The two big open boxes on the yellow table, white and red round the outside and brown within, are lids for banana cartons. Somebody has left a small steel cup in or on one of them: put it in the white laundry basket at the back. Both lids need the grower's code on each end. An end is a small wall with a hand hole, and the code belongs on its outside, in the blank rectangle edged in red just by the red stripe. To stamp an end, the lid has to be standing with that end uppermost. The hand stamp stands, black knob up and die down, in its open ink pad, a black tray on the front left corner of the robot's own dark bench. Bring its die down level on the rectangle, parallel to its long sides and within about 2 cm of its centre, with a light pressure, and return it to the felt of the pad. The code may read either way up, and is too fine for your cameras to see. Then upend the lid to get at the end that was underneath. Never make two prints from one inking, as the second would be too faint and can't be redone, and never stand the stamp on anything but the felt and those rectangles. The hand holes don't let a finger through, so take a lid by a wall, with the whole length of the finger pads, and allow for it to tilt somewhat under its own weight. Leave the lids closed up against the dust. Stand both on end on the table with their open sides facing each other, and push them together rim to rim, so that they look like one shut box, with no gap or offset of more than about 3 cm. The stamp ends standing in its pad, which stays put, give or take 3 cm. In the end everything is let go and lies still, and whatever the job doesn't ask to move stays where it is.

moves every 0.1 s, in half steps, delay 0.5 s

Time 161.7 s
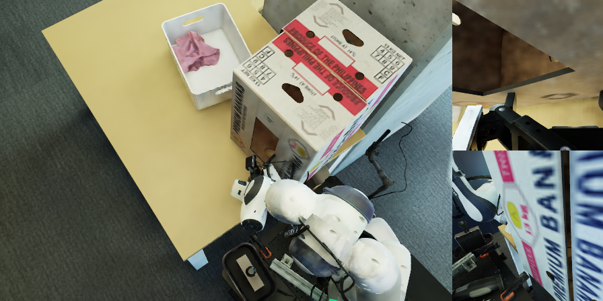C570 R536862371514558581551566444089e562721281

R499504498
R499504496
R499504496
R499504496
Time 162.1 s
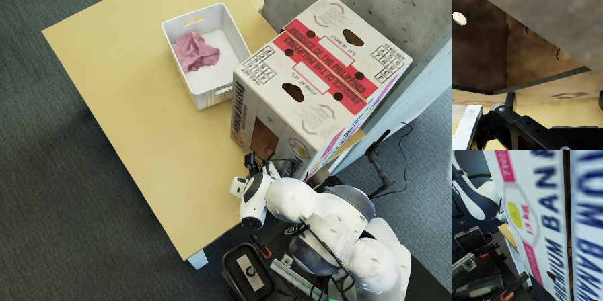C570 R534861373513557581550567445089e562721281

R499504498
R499504498
R499504498
R499504498
R499504498
R499504498
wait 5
R486490491
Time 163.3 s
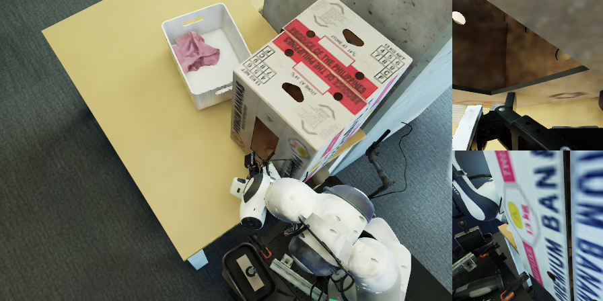C570 R534862373513557581550567445089e562722281

R473482480
R452466461499498498500
R438450445
R423428418491498493481
R415412398481496490481
R423402384469494486486
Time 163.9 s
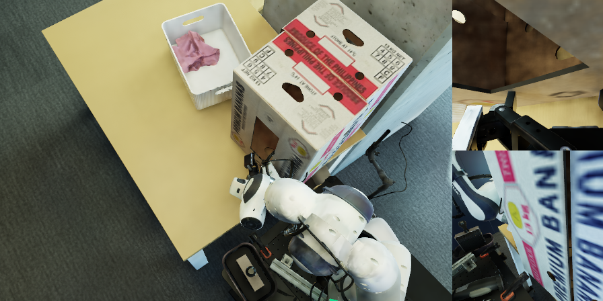C570 R534862372512557581550567445089e561722281

R437398376459490482500
R461402378450488481500
R481408379445484481500
R497416383440480485500
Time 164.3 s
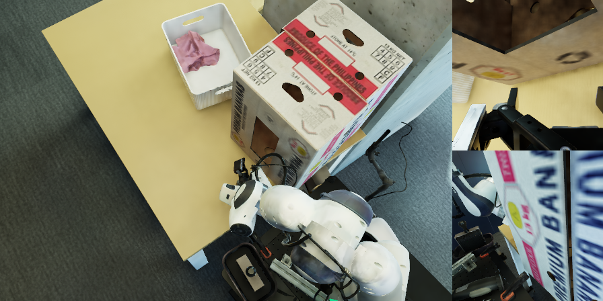C570 R522858364511560580552565444079e562719277

R508422388438476485500
R516426391435474489500
R519426390434470491500
R525428387434468496500
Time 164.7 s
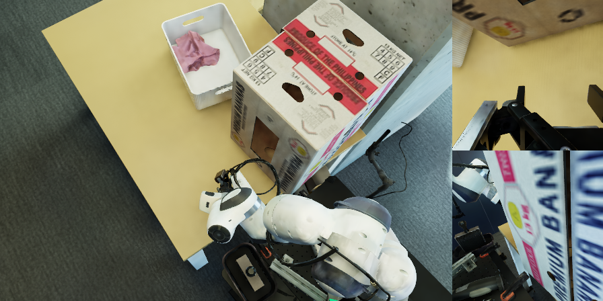C570 R508846347513573567559549435071e571712271

R528428384432466501500
R533430382431464505500
R536430383430462512500
R540434383431462516500
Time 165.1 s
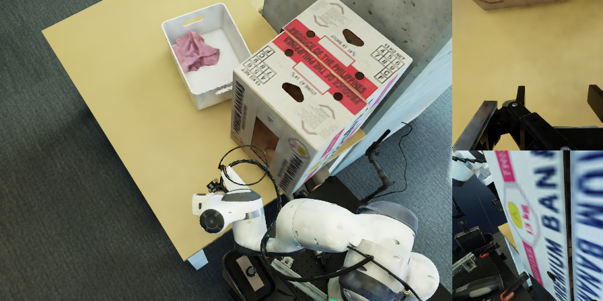C570 R504836332512590543568524431071e582705267

R544436386431462522500
R549444389431464527500
R551448388431466531500
R555462388432468535500
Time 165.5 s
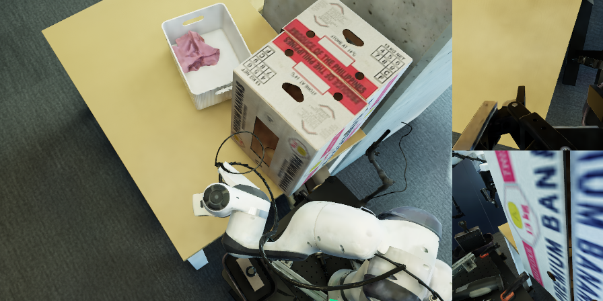C570 R505827316508599512579501438071e592702263

R557472388432472539500
R559492393436478540500
R560508400440484538500
R558526417451492534500
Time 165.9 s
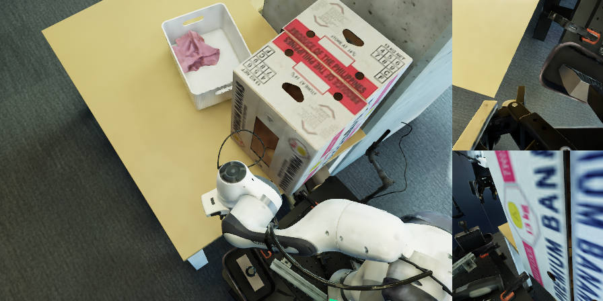C570 R509819301501598478589489455071e601700261

R556536433460498530500
R542536449471502524500
R529530459478504519500
R513516472484504515500
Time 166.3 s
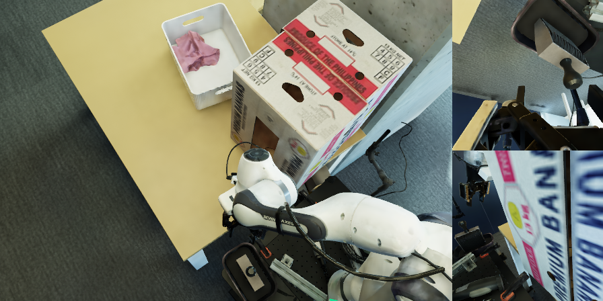C570 R517817287492584447595490470071e606700261

R502504482490504513500
R496496491494502511500
R495492493495502510500
R496490495495502510500
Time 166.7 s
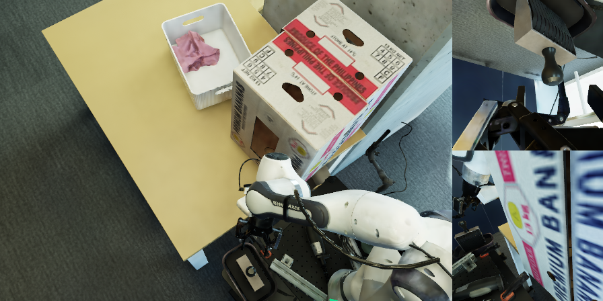C570 R526823279485572432596495473071e607700263

R496490495495502510500
R498492494497502508500
R500494496
R502494495
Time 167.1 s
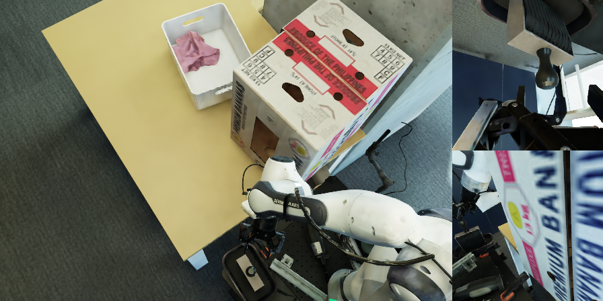C570 R527826277483569430596496473071e606700264

R500494496
R501494497
R501494497
R502494499
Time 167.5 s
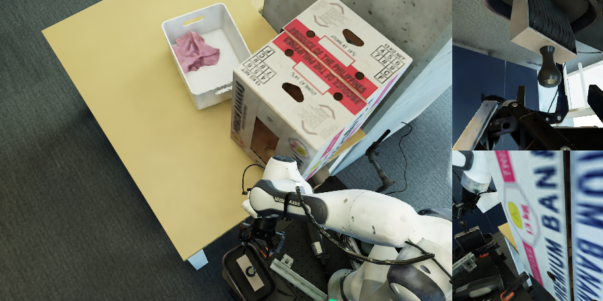C570 R526825276480568429596499472071e606700264

hold
hold
hold
hold
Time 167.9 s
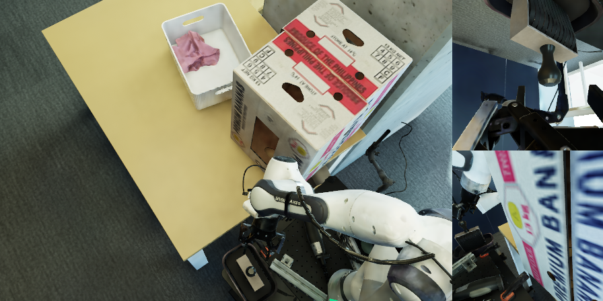C570 R526825276480567429596500472071e606700264

hold
hold
R499510492
R495518482
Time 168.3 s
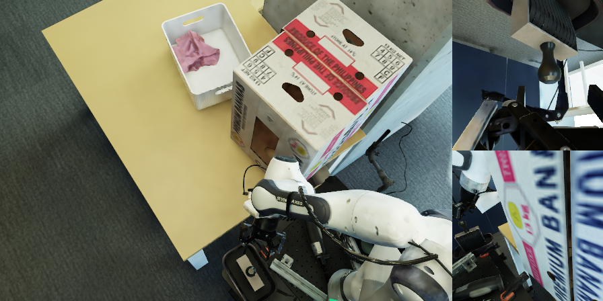C570 R527824276479567429596500472071e607700263

R491534465
R481548452
R477560447
R475568447
R480566459
R481560469506500500500
R485550482506500500500
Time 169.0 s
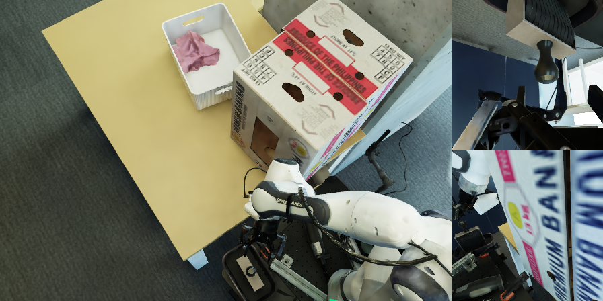C570 R527825273479566427596499472071e607700263

R485542489506500500500
R488532496506500500500
R489526500506500500500
R490524502506500500500
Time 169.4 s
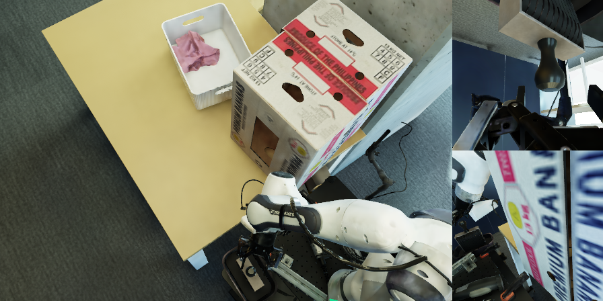C570 R525831264479565427596499472071e603700263

R491522504507500502500
R491522504507498502500
R491522504506498500500
R492520501504498500460
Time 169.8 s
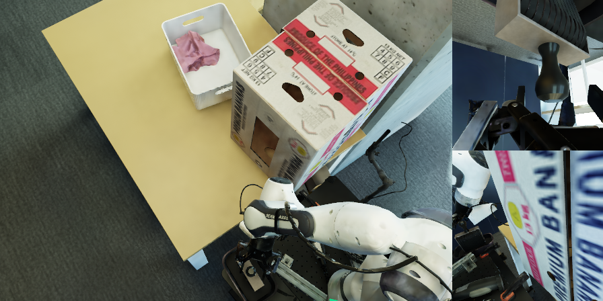C570 R524834262479565427596499471071e600700263

R494514500502498499460
R494508502502500499460
R495502504500500500460
R493496505500500500460
R497496503500500500465
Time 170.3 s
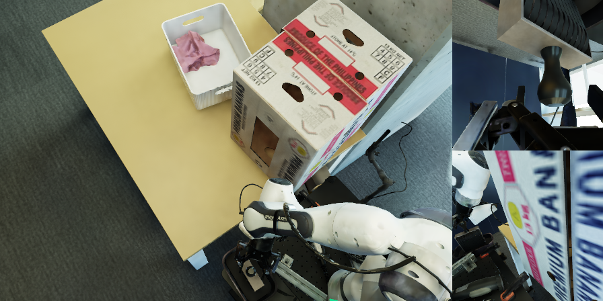C570 R523836262479566428596499471068e600700263

R497496503500500500465
R497496503500500500465
R497496503
R499496503
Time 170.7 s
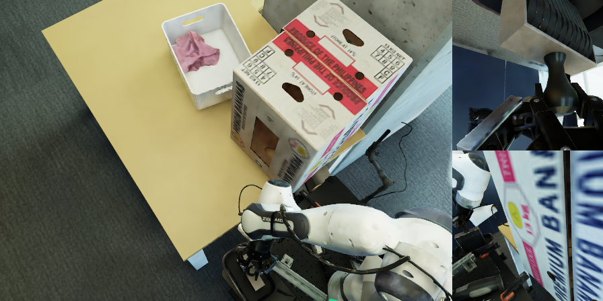C570 R523838262480567429596499472035e598701264

R500496500
R500496500
R502496499
R502496499
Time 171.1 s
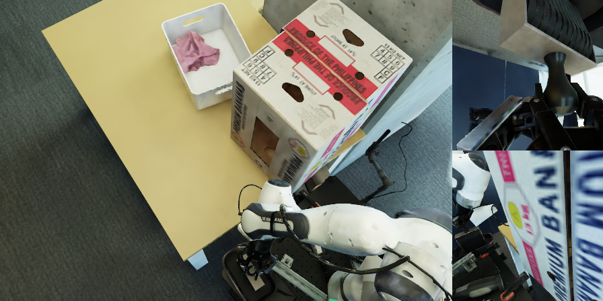C570 R523838262479567429596499472035e598701264

R502496499
R502496499
R502496499
R502496499
R502496499
R502496499
R502496499
R502496499
R502496499
R502496499
R502496499
R502496499
R502496499
R501496497
R501496497
R501496497
R501496497
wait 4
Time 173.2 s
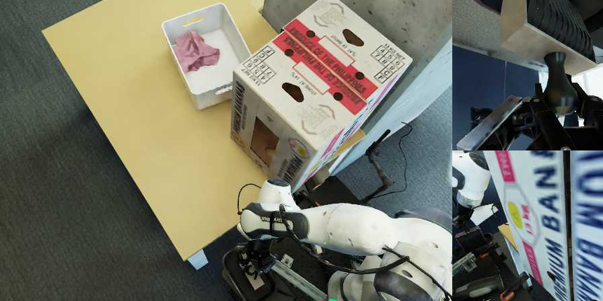C570 R523838262480567429596500472035e598701264

hold
R502484499
R502466499
R500432500
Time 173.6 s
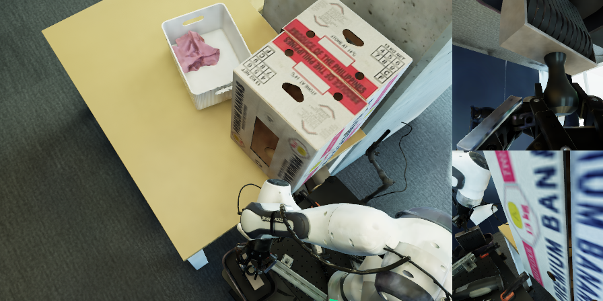C570 R522837262480567429596499472035e598701263

R498402501
R484368513504508500490
R470342527510514498490
R458328540513522495490
R452324547514528492490
R455326554513536490490
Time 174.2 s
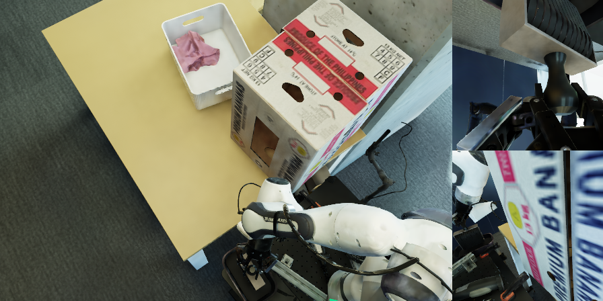C570 R523833262481567428596498473035e603700262

R459332559511542489490
R464338568509546490490
R466342573507550491490
R470344578505552492490
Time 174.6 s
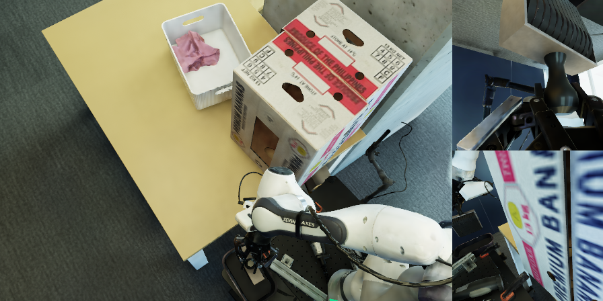C570 R520811267478571433594497466035e619700257

R472344582505554492490
R475346585503556492490
R476346587504558494490
R482348591502558495490
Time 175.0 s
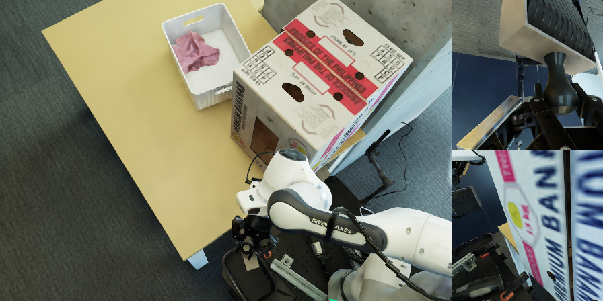C570 R515786276468576443584495446035e633702250

R484348592503560497490
R488350597501560497490
R490352601501562497490e457488484
R493356604502562499490e450484487
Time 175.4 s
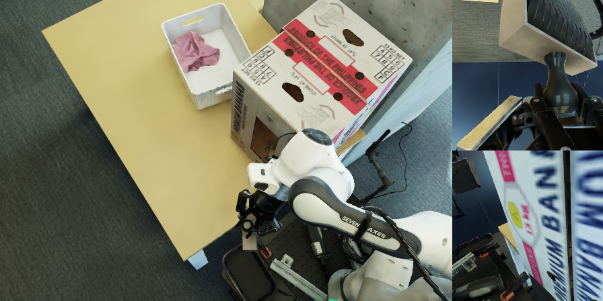C570 R514762289456578456564493423035e639704244

R495358607502562499490
R499364612502564499490
R503366617501564502490
R507374628503566501490
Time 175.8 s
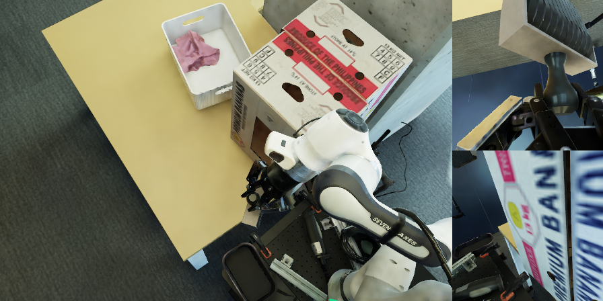C570 R516739303445580474535494407035e640706239

R508382636503566501490
R515396649503566501490
R518406656505566502490
R526420666505564502490
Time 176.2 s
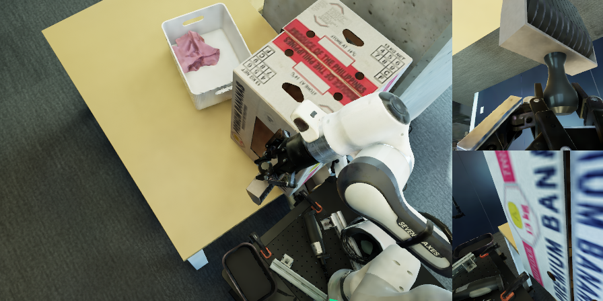C570 R522718317439579496501496400035e637706234

R529430673507564502490
R534440680510562503490
R535446684510562503490
R538456687512560504490
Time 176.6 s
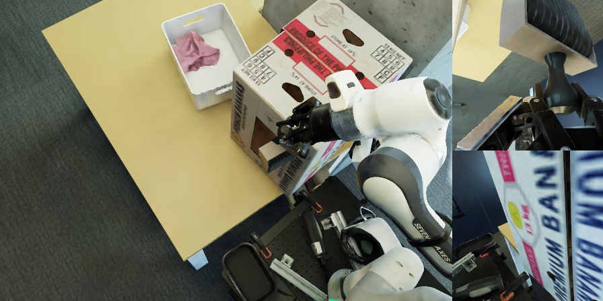C570 R532700333441578520464497407035e632704233

R541462688512560504490
R545472688514558503490
R548478690514558503490
R552490688514558503490
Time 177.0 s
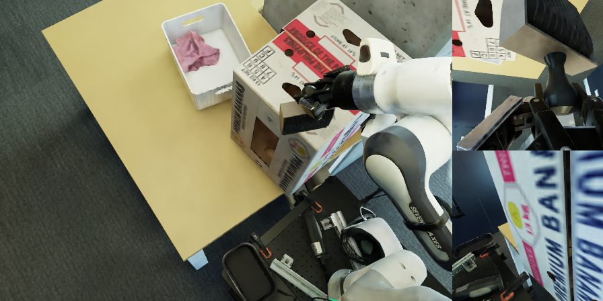C570 R545690353452578541434499425035e625702236

R554498689514556503490
R554516687514554503490
R554530687516552502490
R541552673514544503490
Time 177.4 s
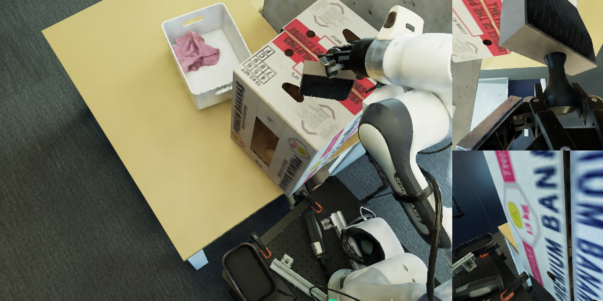C570 R560684375469575559412501453035e618700242

R529568656511536502490
R509576627509524501490
R494580605506516500490
R481574583504506500490
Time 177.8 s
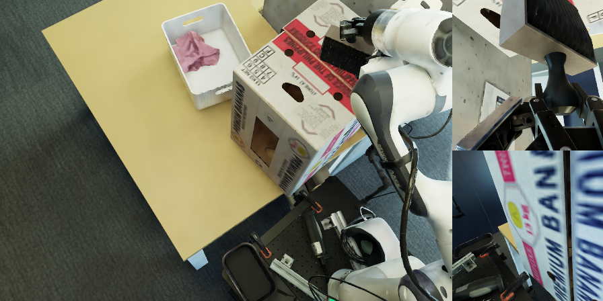C570 R576684396490571569401501485035e613699251

R472568565504500500490
R466550552
R463536542504494499490
R461526537503492497490
